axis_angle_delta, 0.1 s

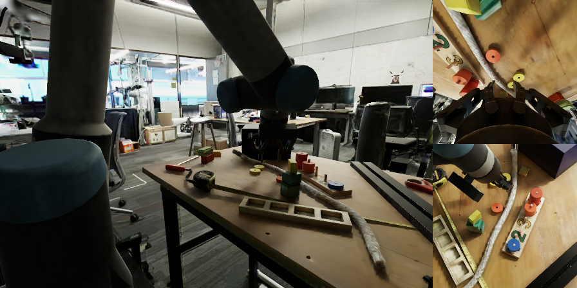R 546 97 61, 32 29 -90, -71 71 -2, 45. Camera -1 -319 250, 61 76 -21, 78 -63 -2

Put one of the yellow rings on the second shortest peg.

position: -2.3 4.4 -0.7; rotation: 0.62 -0.23 -0.75 4.9
